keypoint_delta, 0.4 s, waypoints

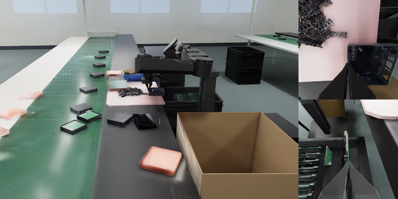R 80 713 2287, 1 71 -70, -100 -1 -2, 2. L -4 580 1793, 0 99 14, 100 0 0, 2. Camera 650, 0 34 94, 100 0 0

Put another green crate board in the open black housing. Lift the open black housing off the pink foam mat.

R498499499496500500505500500 L503494498494500500503500500
